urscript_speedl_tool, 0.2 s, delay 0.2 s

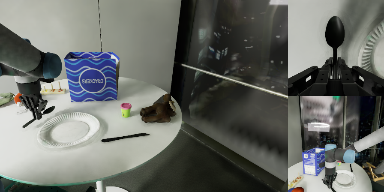R -429 401 610, 0 100 0, 94 0 -35, 11. Camera 438, 2 43 90, 100 -5 0

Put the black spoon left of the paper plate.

speedl(in_tool([-0.001, 0.000, 0.008, 0.00, 0.00, 0.00]), a=5)
rq_move(255)
